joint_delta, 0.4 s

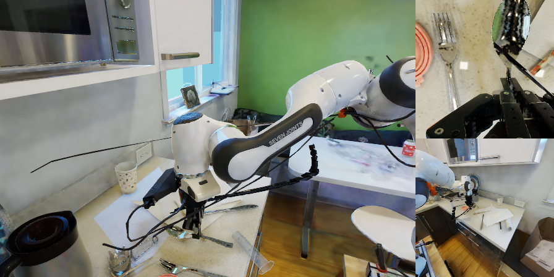R joints -59 38 77 -112 -42 113 -156, 583 70 65, -2 -3 -100, 17 -98 3, 6. Camera 331 530 556, 40 -84 -36, -91 -42 0

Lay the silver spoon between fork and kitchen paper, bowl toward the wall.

R507563498500439516508494
